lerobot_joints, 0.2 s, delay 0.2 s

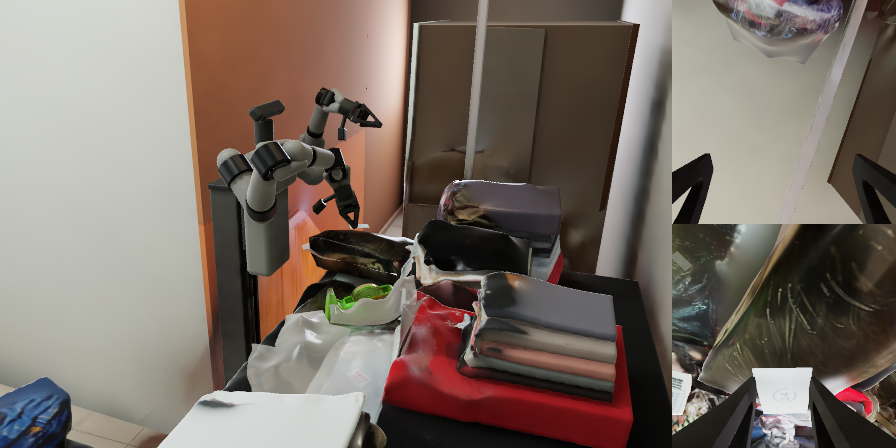R joints 40 150 107 -140 19 -24 -61, 274 37 186, 28 13 -95, -41 91 1, 33. L joints 33 76 126 -135 21 -46 -84, 282 252 471, 92 2 -39, -14 95 -29, 89. Camera 832 -1653 832, -32 88 -34, 94 34 0
{"right_j1.pos": 40.3, "right_j2.pos": 150.1, "right_j3.pos": 107.5, "right_j4.pos": -139.6, "right_j5.pos": 19.2, "right_j6.pos": -24.3, "right_j7.pos": -61.2, "right_grip.pos": 36, "left_j1.pos": 32.8, "left_j2.pos": 76.4, "left_j3.pos": 125.9, "left_j4.pos": -134.6, "left_j5.pos": 20.9, "left_j6.pos": -46.4, "left_j7.pos": -83.9, "left_grip.pos": 99}

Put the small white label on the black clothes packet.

{"right_j1.pos": 41.7, "right_j2.pos": 156.9, "right_j3.pos": 108.5, "right_j4.pos": -137.9, "right_j5.pos": 18.8, "right_j6.pos": -18.6, "right_j7.pos": -61.1, "right_grip.pos": 33, "left_j1.pos": 32.8, "left_j2.pos": 76.4, "left_j3.pos": 125.9, "left_j4.pos": -134.6, "left_j5.pos": 20.9, "left_j6.pos": -46.4, "left_j7.pos": -83.9, "left_grip.pos": 100}
